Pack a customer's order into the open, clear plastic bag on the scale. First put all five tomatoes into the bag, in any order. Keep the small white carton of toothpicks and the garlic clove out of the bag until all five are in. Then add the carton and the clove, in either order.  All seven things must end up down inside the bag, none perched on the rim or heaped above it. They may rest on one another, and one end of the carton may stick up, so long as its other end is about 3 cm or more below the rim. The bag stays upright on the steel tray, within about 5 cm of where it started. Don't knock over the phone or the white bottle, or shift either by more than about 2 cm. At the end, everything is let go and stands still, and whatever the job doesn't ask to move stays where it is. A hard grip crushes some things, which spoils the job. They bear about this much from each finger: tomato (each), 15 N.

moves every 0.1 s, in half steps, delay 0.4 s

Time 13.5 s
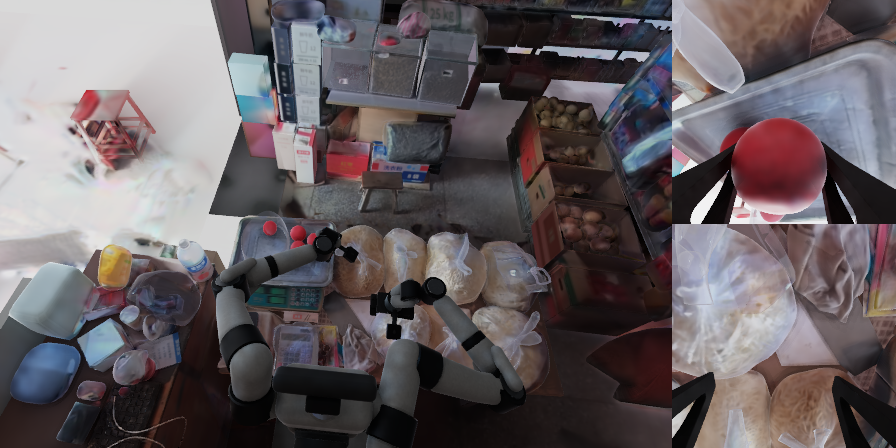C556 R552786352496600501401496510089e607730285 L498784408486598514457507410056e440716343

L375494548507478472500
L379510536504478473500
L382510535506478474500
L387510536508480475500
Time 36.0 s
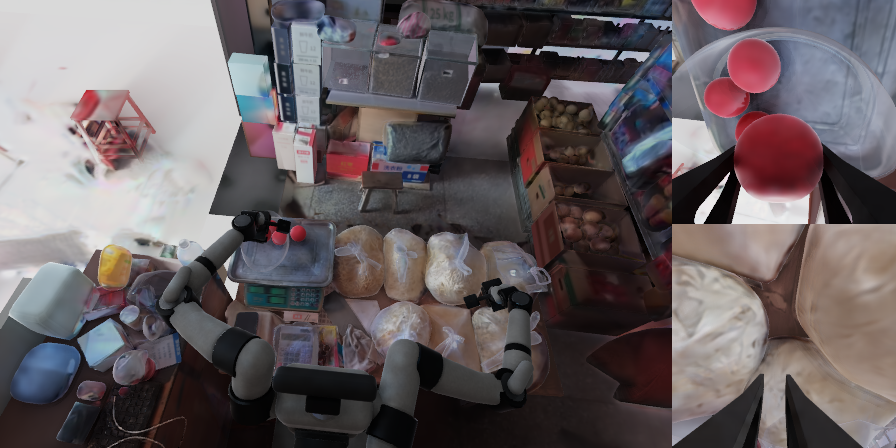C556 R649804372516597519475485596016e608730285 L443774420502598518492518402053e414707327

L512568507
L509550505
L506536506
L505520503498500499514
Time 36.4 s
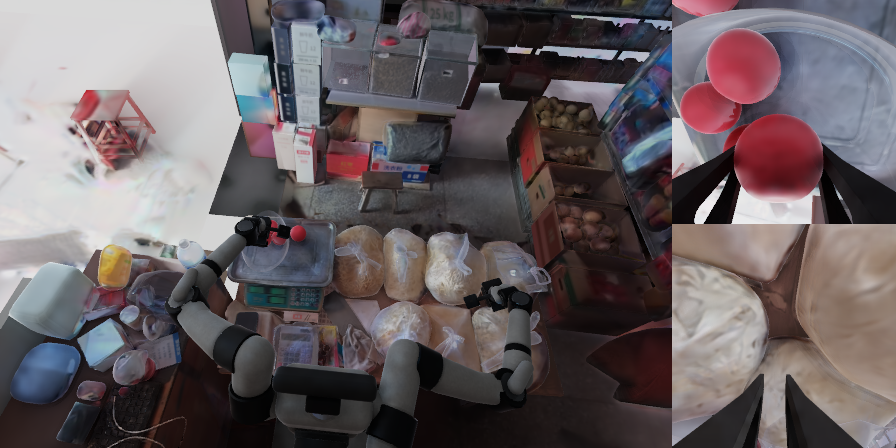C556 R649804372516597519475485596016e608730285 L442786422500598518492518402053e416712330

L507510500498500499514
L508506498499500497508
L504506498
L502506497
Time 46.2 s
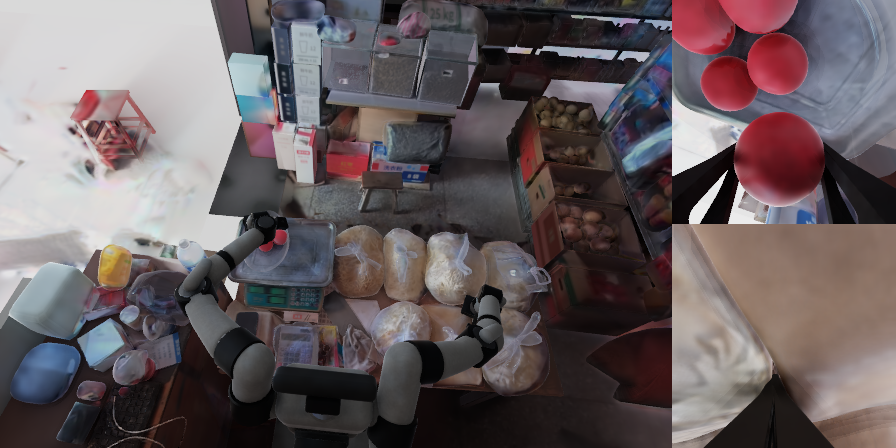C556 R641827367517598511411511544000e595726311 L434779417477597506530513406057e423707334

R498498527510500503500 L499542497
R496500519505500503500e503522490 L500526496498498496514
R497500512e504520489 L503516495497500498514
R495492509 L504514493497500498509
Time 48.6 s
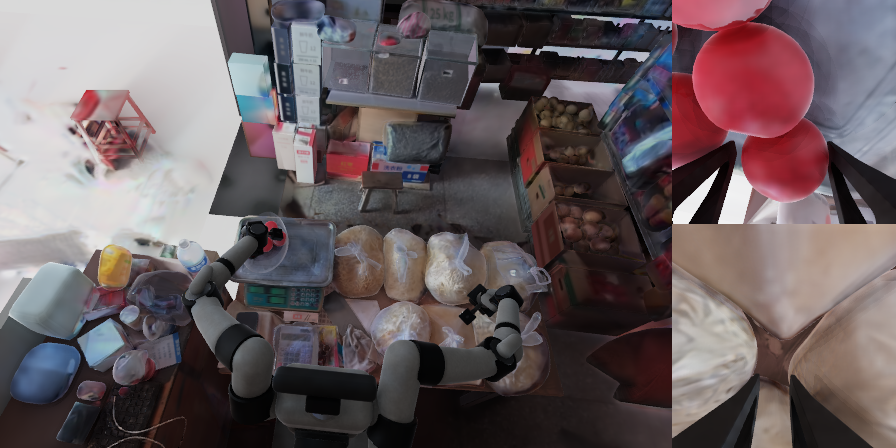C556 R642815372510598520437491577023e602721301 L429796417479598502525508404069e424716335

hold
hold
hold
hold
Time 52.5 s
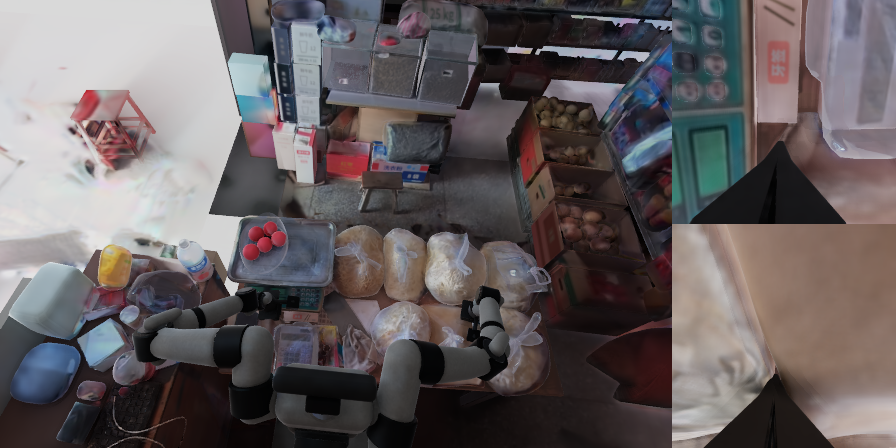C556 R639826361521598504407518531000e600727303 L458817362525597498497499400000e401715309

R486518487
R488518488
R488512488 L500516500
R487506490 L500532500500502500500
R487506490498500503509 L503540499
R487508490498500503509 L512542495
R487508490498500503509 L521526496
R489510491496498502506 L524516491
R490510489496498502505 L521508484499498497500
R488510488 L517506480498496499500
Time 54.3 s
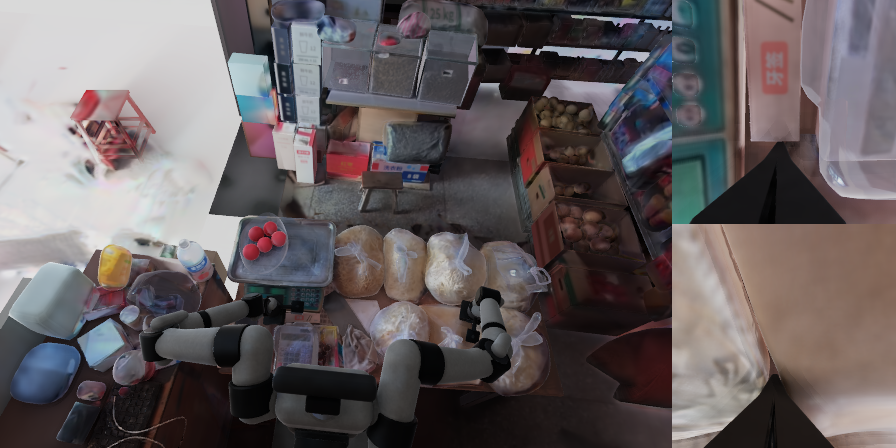C556 R638825361520598505407517531000e601726302 L462822360525597500500500400000e403720311

R489518491 L529502498499500497513
R489518491 L514502496
R489516491 L505502496
R489516491 L505502496
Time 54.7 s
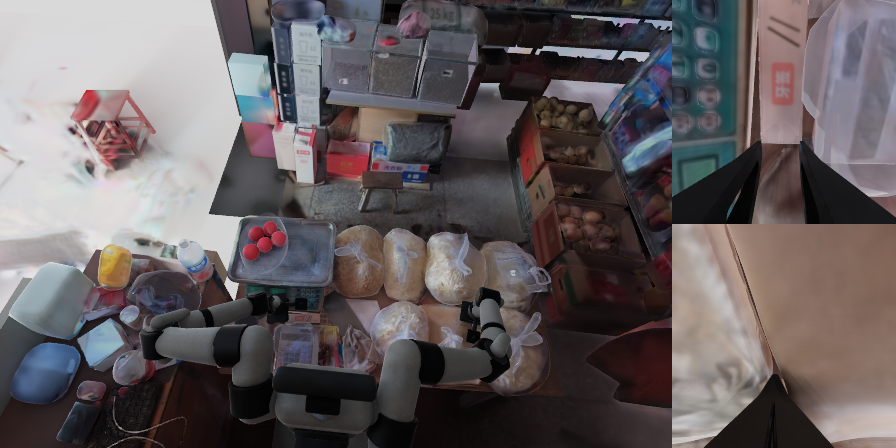C556 R639826361520598505407518531000e601727302 L465819361524597501504500400034e403719311

R489514491 L505502496
R489514491 L505502496
R489514491 L504500498
R491514492
R491514492
R488512493
R488510493
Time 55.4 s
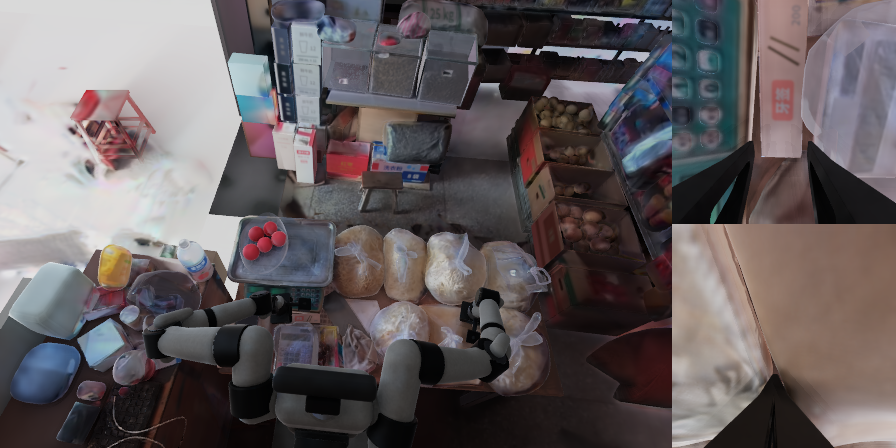C556 R639827360520598505407518531000e601727302 L468819360524597501504500400041e404720312

R491512492
R491510492
R491510492
R491510492
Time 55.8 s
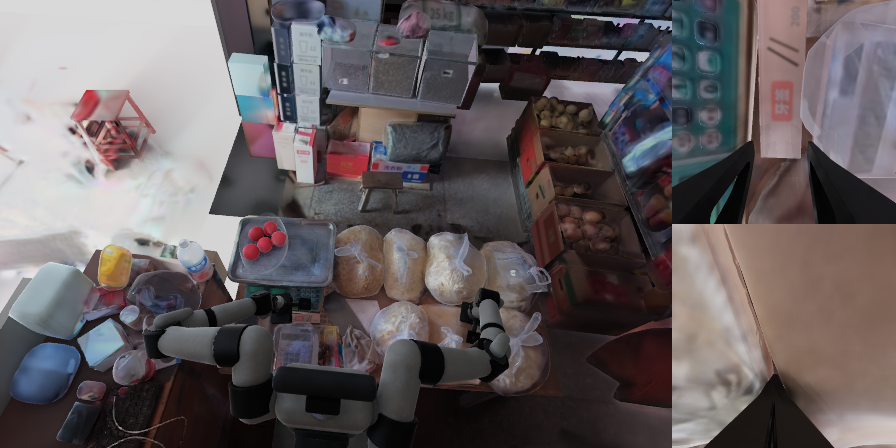C556 R639827360520598505407518531000e601727302 L468819360524597501504500400041e404721312

R491510492
R491510492
R491512492
R491510492
R491510492
R493510496 L505510499
R495510501501502503500 L510518499498502499500
R494508510504504505500 L506520501
R496506519506506506500 L496524500
R498506524509506505500 L497522498
R496506530510506506500 L498520499
R501502533510506506500 L498514499
R499500537511506504500 L497512501
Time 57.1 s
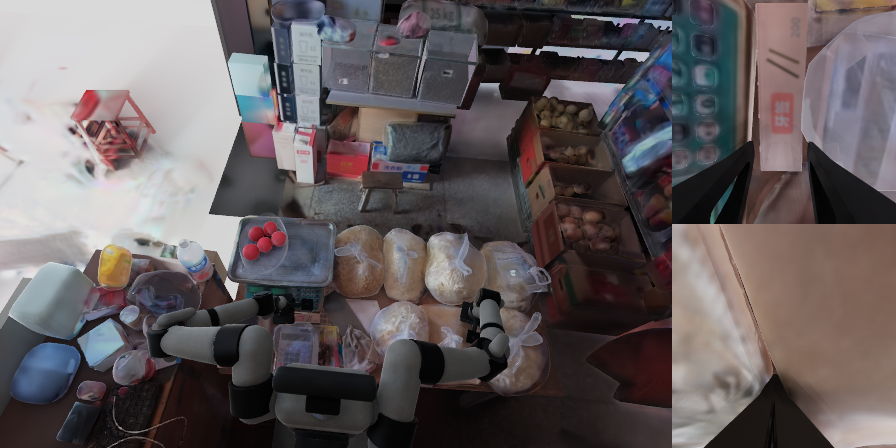C556 R639828361518598505407516533000e600728303 L470821360525597500503499400041e405723313

R499498537512504503500 L498506503503502499495
R500500500500500500500 L500500500500500500495
R500500500500500500500 L500500500500500500490
R493498484 L497502501500500500490
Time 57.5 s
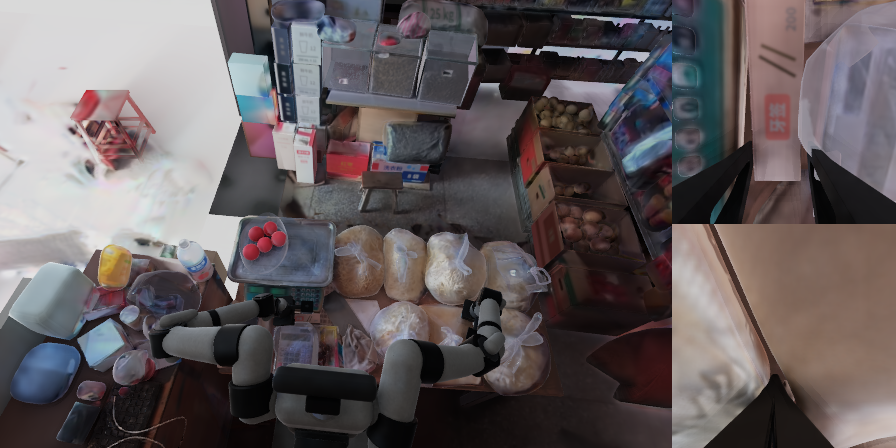C556 R640829363515599508408511538000e598731306 L470824360525597499503499400041e405725313

R500498484 L497502501500500500490
R504500489e504496493 L497502501500500500491
R504502493 L494502503502500501495
R503500495 L490504506503500502495
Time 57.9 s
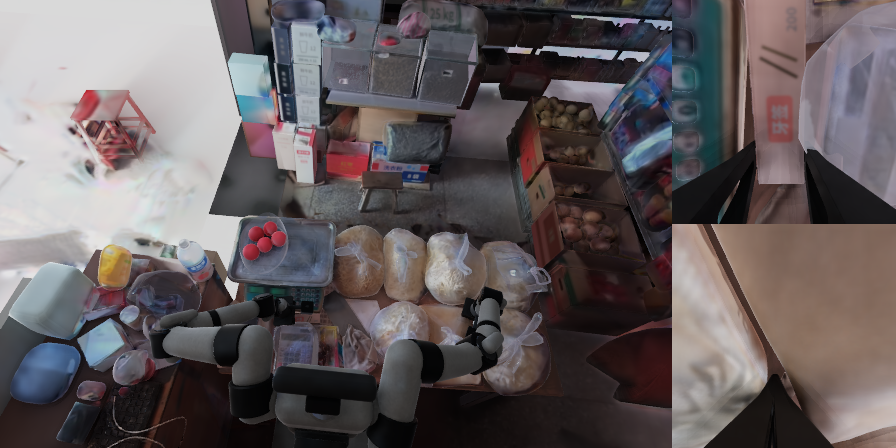C556 R641828365515598510409510540000e597731307 L470824360526597499502499400034e405725313

L491502504502500501495
R505500496 L494502503502500501505
R505500496 L495502504
L495502504
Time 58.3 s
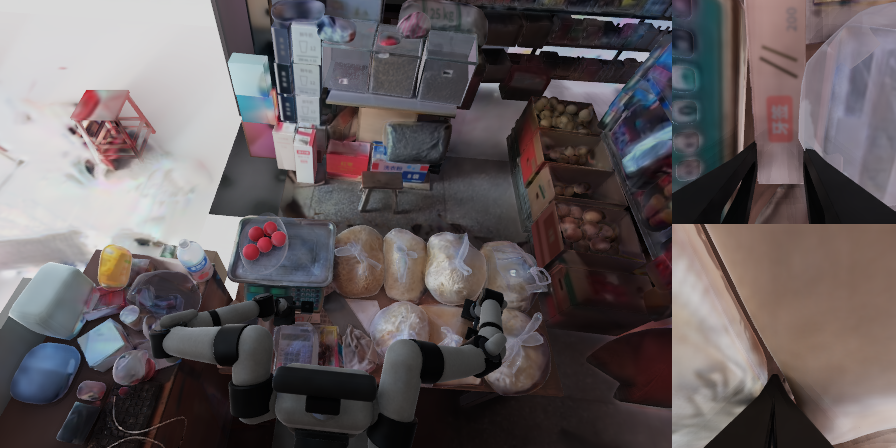C556 R640828364515598510409510540000e598730305 L470824360526597500502499400033e405725313

L494502503
L494502503
L495502504
L496502502
L496502500
L496502500
L497502501
L496502500
L496502500
L496502500
L496502500
L495502501
L496502500
L496502500
L496502500
L496502500
L496502500
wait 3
L496502500
R498480499 L496502500
R497462498
R495440509
R507422520505496496500 L496502500
R532424556513488494500
R564438572515484490500
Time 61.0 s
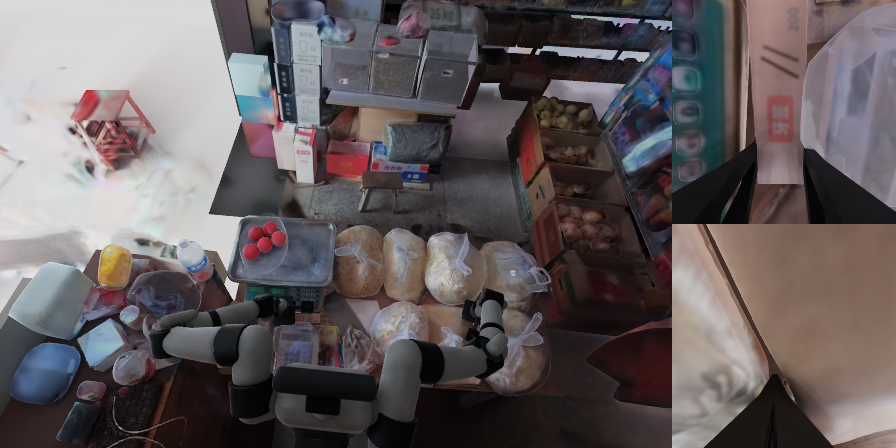C556 R640828363515599509409510539000e599729304 L470824360526597500502500400033e405725313

R550464566513488494500
R509482563512490500500
R494490545511494502500
R500484528506496501500
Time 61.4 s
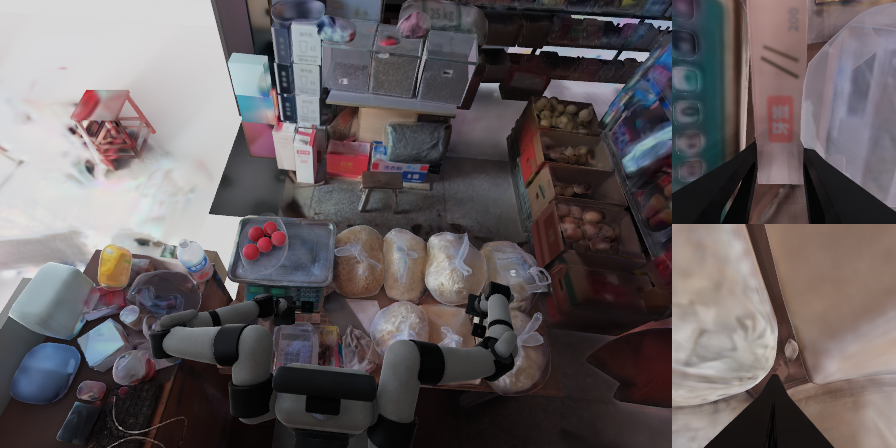C556 R644816365516598511407511534000e601723303 L470824360526597500502500400033e405725313

R502486520
R506490513
R505492512
R504490514
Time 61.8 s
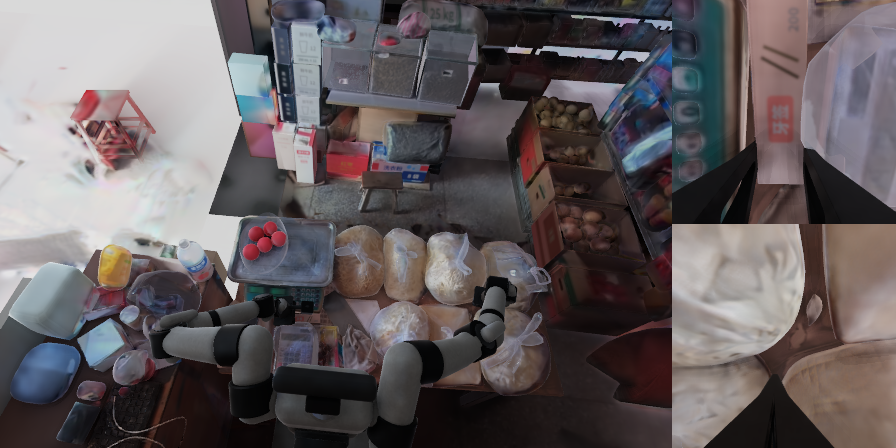C556 R647814373516597517405511530000e595724313 L470824360526597500502500400033e405725313

R502492513
R502494508
R502500504e506504494
Re506504494
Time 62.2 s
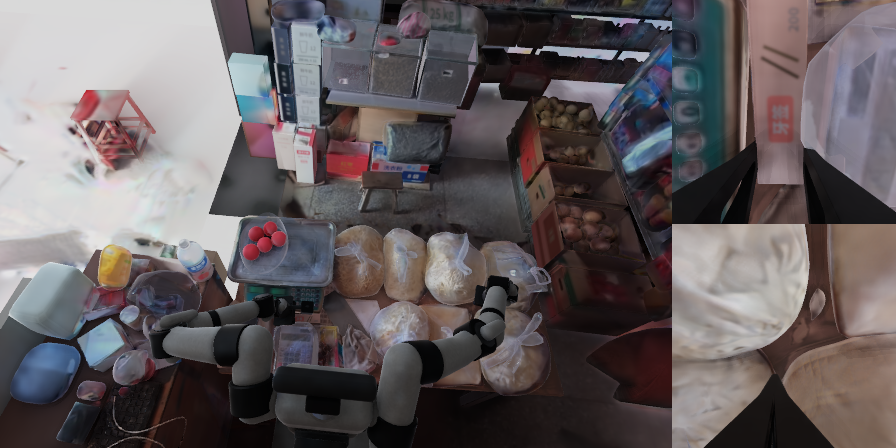C556 R648813373517597518405511530000e595723313 L470824360526597500502500400033e405725313

Re507504492
Re507504492
Re507504492
R479512485502506508514
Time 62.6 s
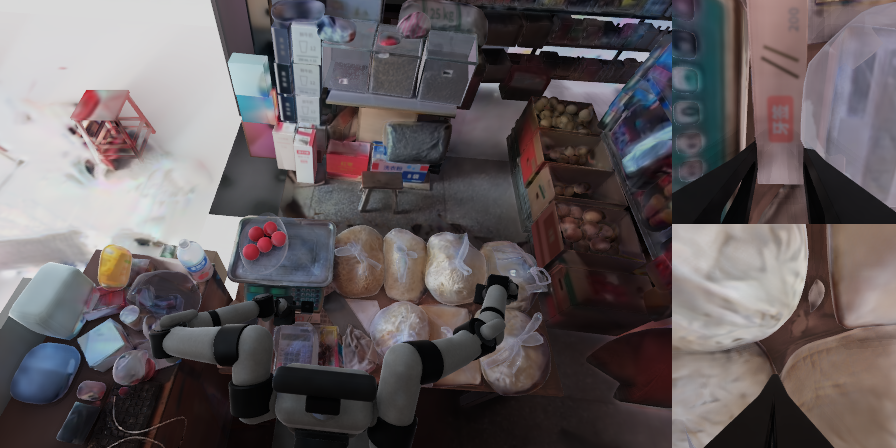C556 R648812374517597519405511530000e595723313 L470824360526597500502500400033e405725313

R457526470506514517512
R468534463505516515517
R486538460503514511510
R492546470500508507506
R494550483e500540493
R497532494e500530496
R493516492
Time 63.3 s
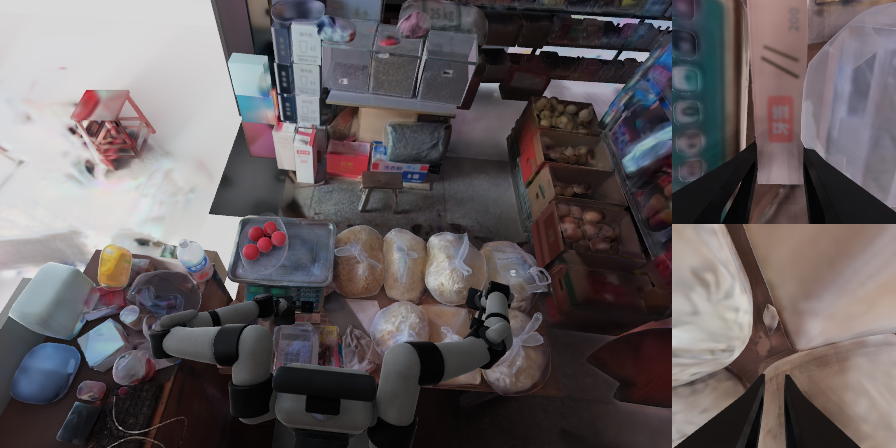C556 R640817372507597523407498537017e598721308 L470824360526597500502500400033e405725313

R492508493
R493504496
R496506495
R497504494
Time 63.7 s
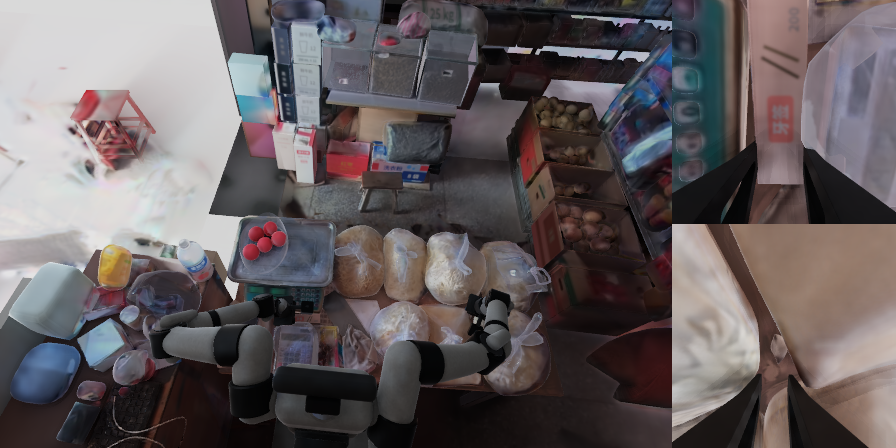C556 R640823369507597524408497540020e599725306 L470824360526597500502500400033e405725313

R498504496
R499504497
R499504497
R498502496
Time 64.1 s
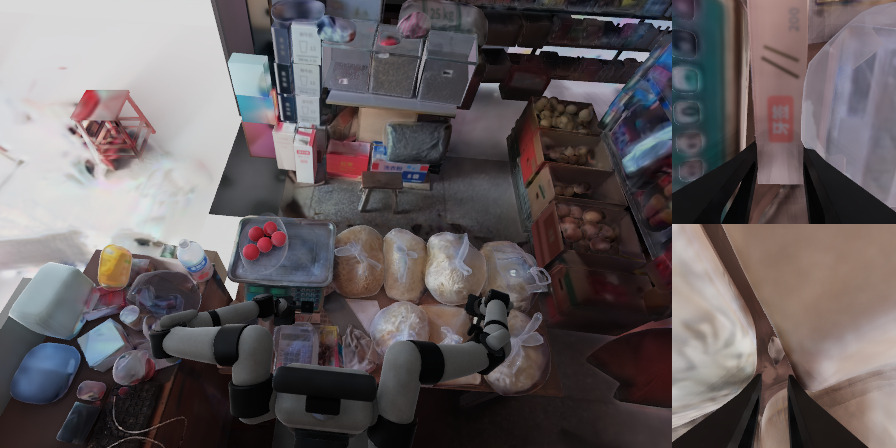C556 R640823369507597523408497539020e599725306 L470824360526597500502500400033e405725313

R497502498
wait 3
R499506497
R499510495
R497516494
R495520493
R492524493
R491526495
R489530496e500526493
R486532492e501526491
R486530485
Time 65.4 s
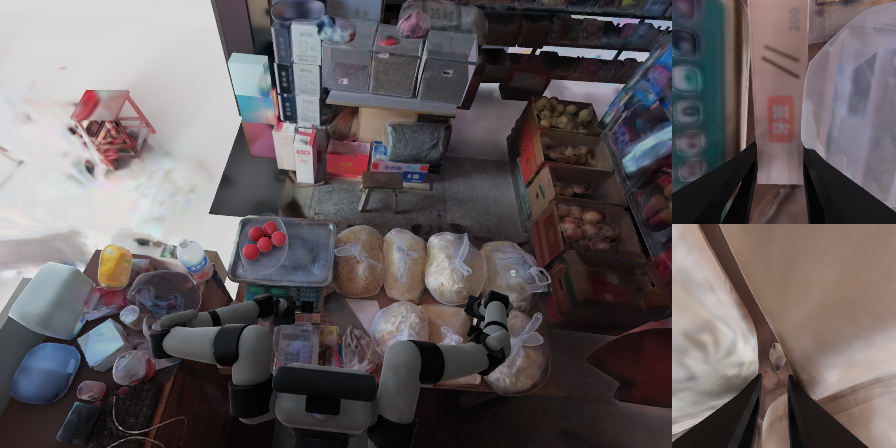C556 R640824368507597524408497539020e599726306 L470824360526597501502500400033e405725313

R489526487
R489524487
R485522489
R485522489
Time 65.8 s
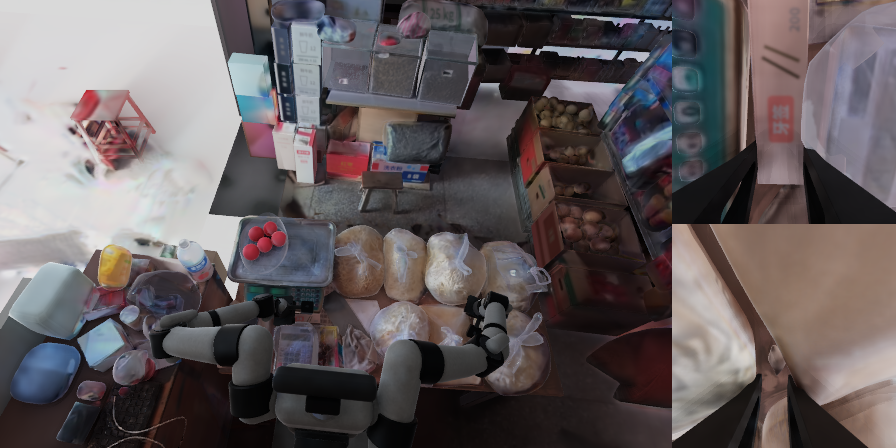C556 R640826369507597525408496540019e599728305 L470824360526597501502500400033e405725313

R489524487
R489524487
R485522489
R485522489
R486522487
R489522487
R489522487
R487522486
R486522487
R489522487
R489522487496500500495
R486524487496498502495
R487526486
R484526488
R483526490
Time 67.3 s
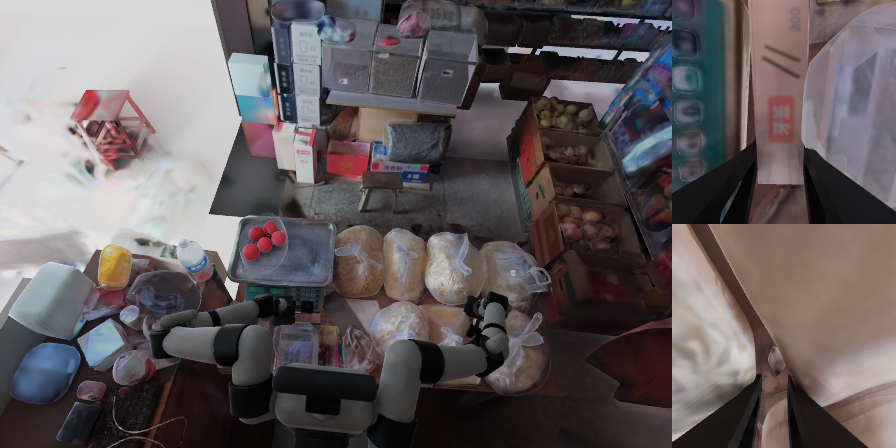C556 R640826369507597525408497540019e599728305 L470824360526597501502500400033e405725313

R483528490
R483526490
R483526490e501520491
R483524490e502518489
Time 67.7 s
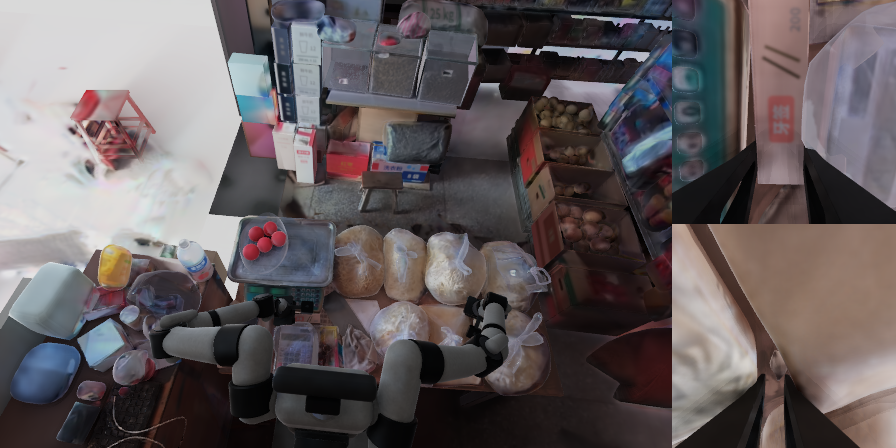C556 R640827369508597525408497539014e599729305 L470824360526597501502500400033e405725313

R485526486
R485524486
R484522488
R484522488
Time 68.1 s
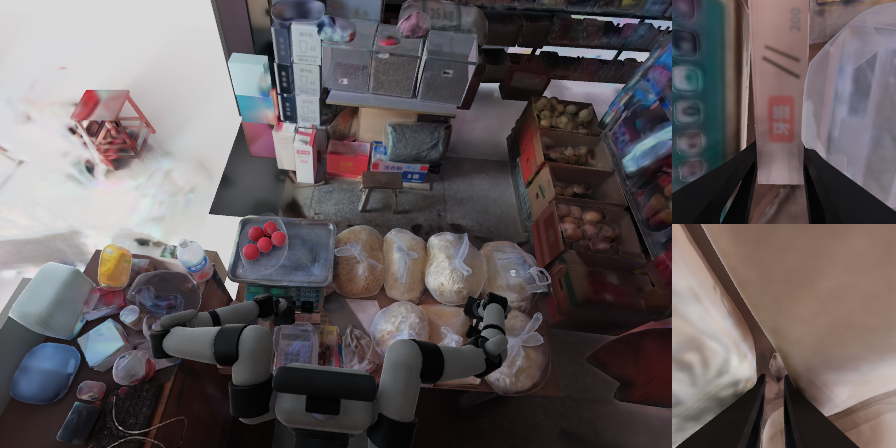C556 R640827369507597525408497540014e599730305 L470824360526597501502500400033e405725313

R485524486
R485522486
R485522486
R485522486
R485522486
R485522486
R486522487
R485522486
R483522490
R485522486
R484522488495500501496
R485522486
R485522486
R484520488
R484520488
R484520488
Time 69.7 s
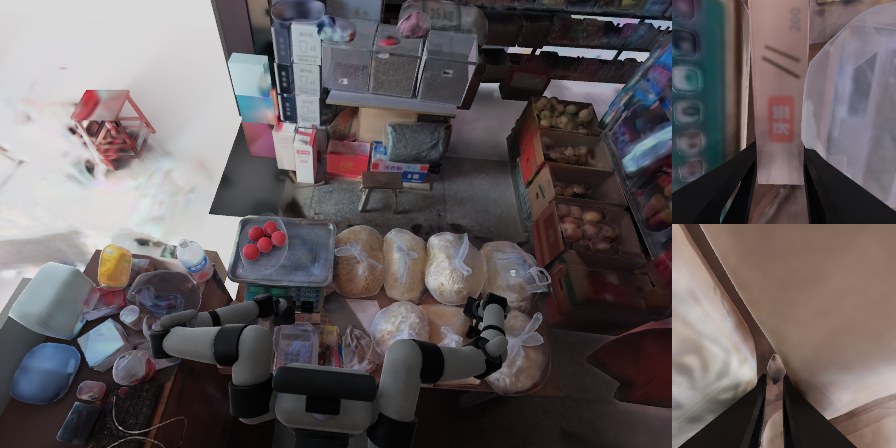C556 R641828369508597525408497540012e599731304 L470824360526597501502500400033e405725313

R485520489
R484522488
R483520490
R483520490
R485520489496498502495
R485520489496498502495
R485520489496498502495
R485520489496500502495
R485520489498500503495
R485520489496498502506
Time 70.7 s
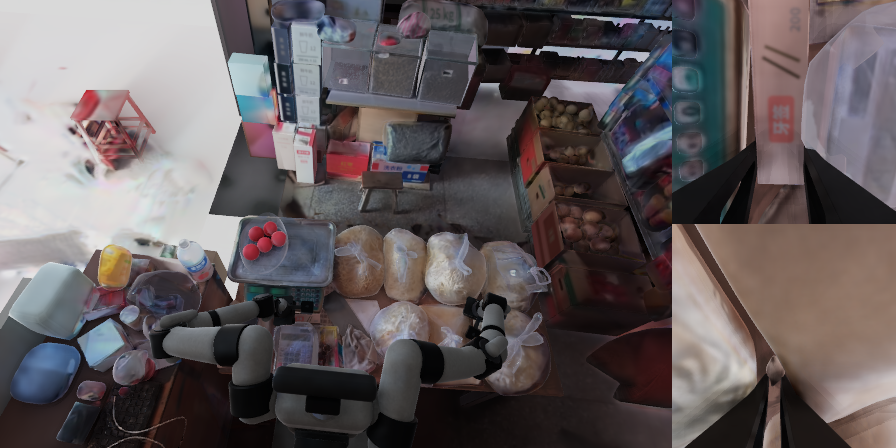C556 R640828369508597524408498540009e599731304 L470824360526597501502500400033e405725313

R485520489
R485520489
R483520490
R484520491
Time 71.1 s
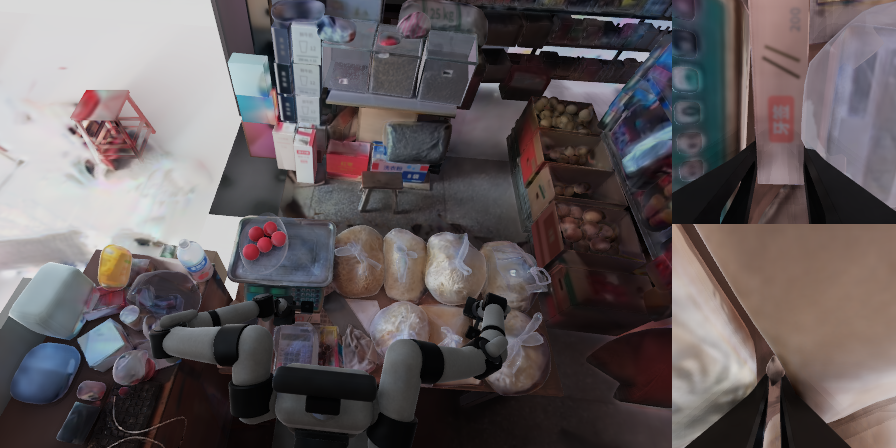C556 R640828369508597524408498540009e599731304 L470824360526597501502500400033e405725313

R485520489
R484520491
R482520492
R482520492
R483520490
R485520489
R485520489
R485520489
R483520490
R487508495496498502507
R495496497
R497478501
R497462512
R501438514502506501500
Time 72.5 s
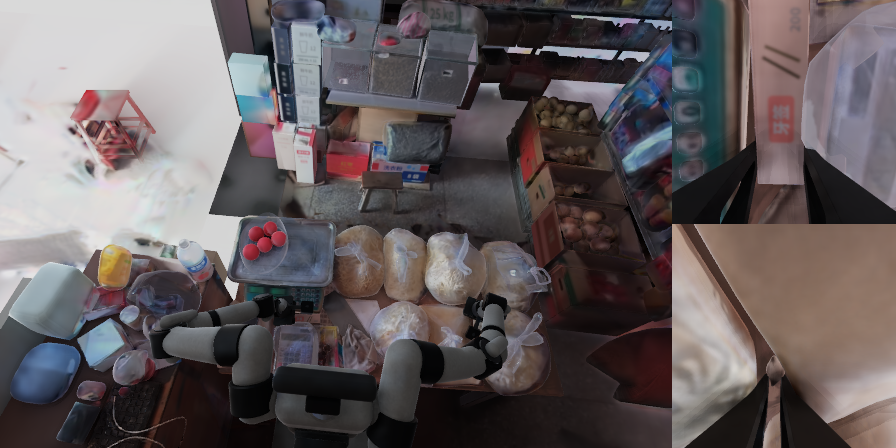C556 R640828369508597524408498540009e599731304 L470824360526597501502500400033e405725313

R503420515504512500500
R505418515504514500500
R515430506504514498500
R513458501502508497500e513476478
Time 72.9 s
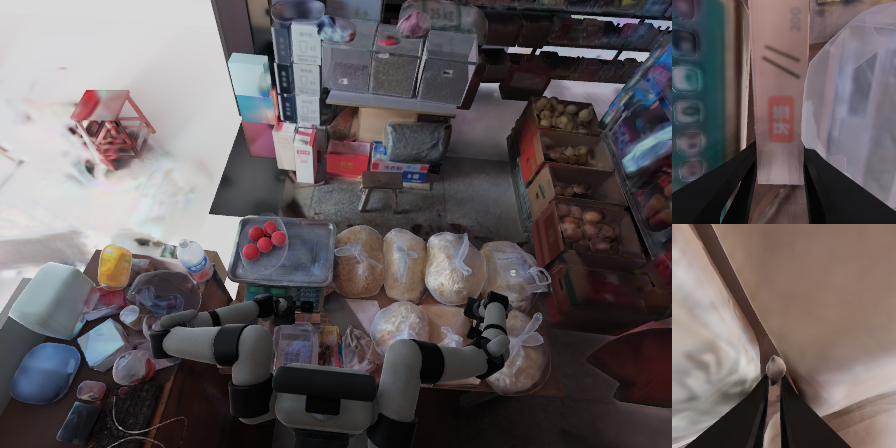C556 R640825367507598520409498541009e600728303 L470824360526597501502500400033e405725313

R512480503e507494488
R510492503
R509496501
R508494502
